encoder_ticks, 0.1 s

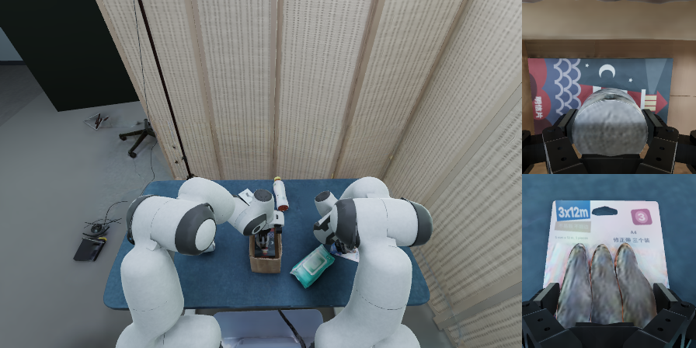R joints 1 24 -7 -133 -42 139 97, 455 -379 17, -18 -46 -87, -93 36 1, 84. L joints 7 21 -32 -135 22 151 1, 450 16 53, 0 0 -100, -100 -2 0, 58. Camera -126 15 1085, 70 1 -72, 2 -100 0
2056,2318,1966,538,1566,3635,3147,84,2126,2282,1686,512,2295,3766,2058,58

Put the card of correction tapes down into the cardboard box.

2056,2318,1966,538,1566,3635,3147,85,2117,2292,1697,515,2308,3773,2048,18
